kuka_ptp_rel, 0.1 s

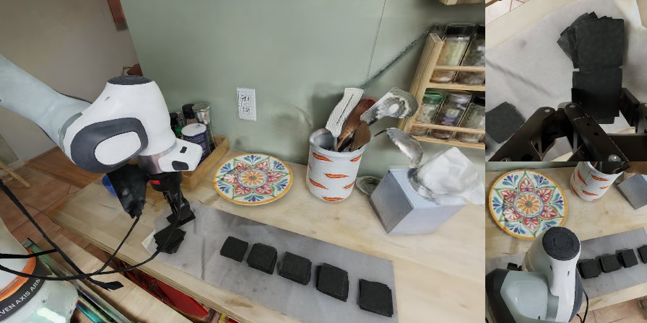R joints 7 -22 -44 -167 -26 150 10, 295 -165 74, 2 1 -100, 40 92 2, 44. Camera 34 -536 524, 68 44 -58, 49 -87 -7

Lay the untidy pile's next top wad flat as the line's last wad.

PTP_REL {A1 0.02, A2 0.38, A3 0.09, A4 0.25, A5 0.05, A6 0.03, A7 0.58}
GRIP(33.7)
